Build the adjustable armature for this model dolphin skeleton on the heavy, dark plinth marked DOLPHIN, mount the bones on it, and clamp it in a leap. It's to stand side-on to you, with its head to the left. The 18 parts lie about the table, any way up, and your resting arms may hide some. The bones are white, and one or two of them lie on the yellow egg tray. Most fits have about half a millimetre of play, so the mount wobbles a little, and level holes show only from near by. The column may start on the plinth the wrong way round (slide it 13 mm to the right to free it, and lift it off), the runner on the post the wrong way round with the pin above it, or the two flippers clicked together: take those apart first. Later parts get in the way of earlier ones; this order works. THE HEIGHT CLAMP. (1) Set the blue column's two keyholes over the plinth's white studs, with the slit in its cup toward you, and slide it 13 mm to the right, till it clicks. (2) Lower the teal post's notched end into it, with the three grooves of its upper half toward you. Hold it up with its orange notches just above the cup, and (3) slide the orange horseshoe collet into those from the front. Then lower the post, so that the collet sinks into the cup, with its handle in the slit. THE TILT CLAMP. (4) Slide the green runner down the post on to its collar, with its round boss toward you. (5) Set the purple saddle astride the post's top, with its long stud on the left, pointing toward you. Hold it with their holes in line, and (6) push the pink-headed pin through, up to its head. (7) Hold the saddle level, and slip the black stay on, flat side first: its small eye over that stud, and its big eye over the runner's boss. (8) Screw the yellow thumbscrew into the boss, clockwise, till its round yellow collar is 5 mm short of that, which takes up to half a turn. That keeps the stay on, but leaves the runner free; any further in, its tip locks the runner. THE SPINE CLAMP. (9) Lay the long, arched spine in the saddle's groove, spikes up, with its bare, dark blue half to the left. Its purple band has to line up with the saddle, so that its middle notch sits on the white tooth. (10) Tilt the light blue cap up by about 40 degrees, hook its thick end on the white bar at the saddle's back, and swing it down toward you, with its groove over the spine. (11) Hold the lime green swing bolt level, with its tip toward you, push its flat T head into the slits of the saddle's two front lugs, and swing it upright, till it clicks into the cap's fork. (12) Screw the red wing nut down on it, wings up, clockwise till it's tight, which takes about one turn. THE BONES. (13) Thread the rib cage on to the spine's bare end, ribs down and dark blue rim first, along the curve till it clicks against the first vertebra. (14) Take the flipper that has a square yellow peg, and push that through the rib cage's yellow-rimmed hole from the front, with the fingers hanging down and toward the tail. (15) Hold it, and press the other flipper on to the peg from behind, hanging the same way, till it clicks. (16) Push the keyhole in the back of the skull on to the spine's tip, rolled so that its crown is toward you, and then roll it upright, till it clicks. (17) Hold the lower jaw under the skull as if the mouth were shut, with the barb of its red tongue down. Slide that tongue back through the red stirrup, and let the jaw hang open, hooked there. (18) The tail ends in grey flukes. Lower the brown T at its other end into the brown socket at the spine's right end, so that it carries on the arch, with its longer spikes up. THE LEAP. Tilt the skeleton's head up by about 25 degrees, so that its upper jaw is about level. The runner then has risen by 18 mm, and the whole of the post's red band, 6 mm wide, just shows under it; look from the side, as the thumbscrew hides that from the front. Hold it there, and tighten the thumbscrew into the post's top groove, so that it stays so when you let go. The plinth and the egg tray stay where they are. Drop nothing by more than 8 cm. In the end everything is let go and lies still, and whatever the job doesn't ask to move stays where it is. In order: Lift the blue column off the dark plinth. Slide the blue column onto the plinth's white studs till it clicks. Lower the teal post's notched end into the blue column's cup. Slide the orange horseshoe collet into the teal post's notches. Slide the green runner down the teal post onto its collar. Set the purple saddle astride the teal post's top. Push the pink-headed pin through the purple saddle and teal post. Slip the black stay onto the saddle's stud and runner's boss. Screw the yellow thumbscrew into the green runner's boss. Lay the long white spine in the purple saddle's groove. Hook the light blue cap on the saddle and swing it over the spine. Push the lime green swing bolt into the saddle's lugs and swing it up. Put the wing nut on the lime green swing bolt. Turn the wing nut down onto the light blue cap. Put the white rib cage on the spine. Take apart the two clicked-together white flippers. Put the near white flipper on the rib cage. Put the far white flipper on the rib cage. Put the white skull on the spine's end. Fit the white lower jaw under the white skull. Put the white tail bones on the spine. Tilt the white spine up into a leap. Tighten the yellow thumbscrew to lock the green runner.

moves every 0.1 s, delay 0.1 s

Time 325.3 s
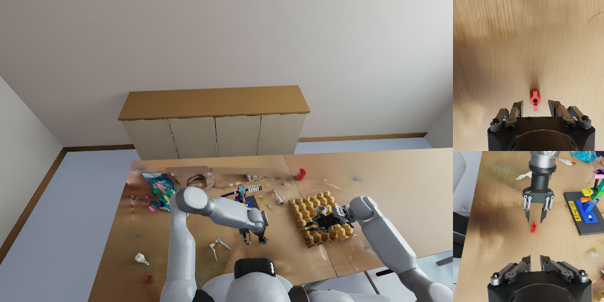C549 R594774350440580504492488599016e652703263 L547815352524597501489502599043e457684346

L503511499
L501508499e498511502
L501506500e497510502
L502506500
L502506501
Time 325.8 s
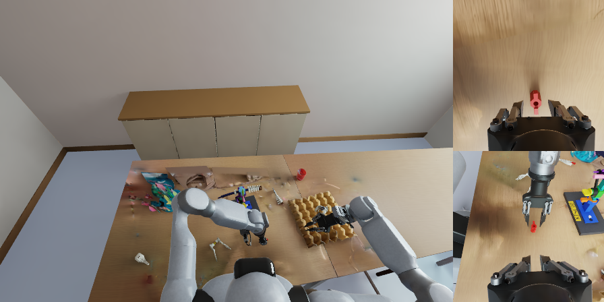C549 R594774350440580504492488599016e652703263 L548819352524597501489502599043e458688347

L502506500
L501506499
L501505500
L500503500500500500460
L500502500500500500460e497505500
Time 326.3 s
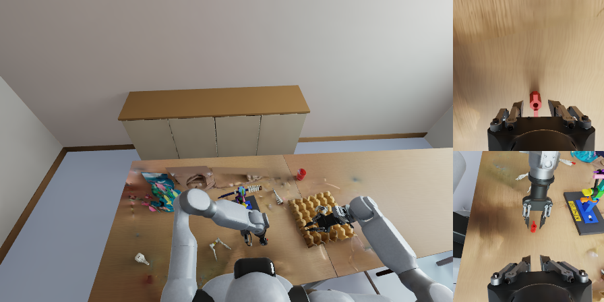C549 R594774350440580504492488599016e652703263 L549821352524597501489502599037e459690347

L500501499500500500469
L500501499500500500482
L499501499500500500482
L499501499500500500482
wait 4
L500489499
L500477500
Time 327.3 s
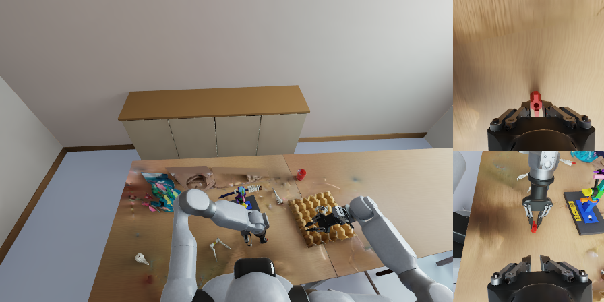C549 R594774350440580504492488599016e652703263 L549821352524597501489502599019e458690347

L502469505501498499490
L500470507501495499490
L496473510500489500490
L494475514500485500490
L493476516501483499490e492481495
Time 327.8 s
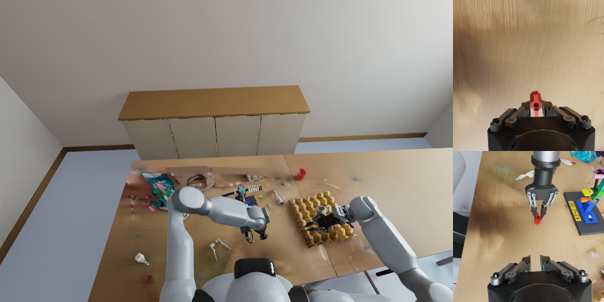C549 R594774350440580504492488599016e652703263 L547809354523597503477502597019e454683346

L492476516500482499490e493479494
L490476518500481500490
L491476519501481499490
L492476518501482499490
L492476517500482500490
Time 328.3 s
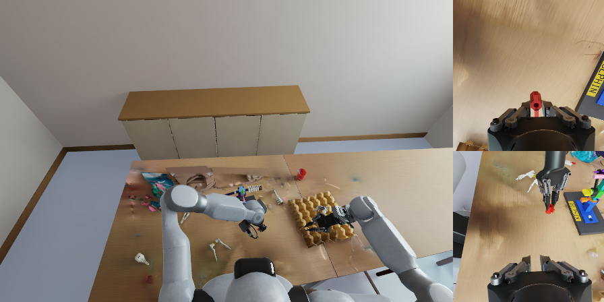C549 R594774350440580504492488599016e652703263 L543798362521597510445503584019e449676344

L492475518500481499490
L493475520501481499490
L491475520501481500490e491496497
L492475519501481500490e490500498
L494476518500481498490
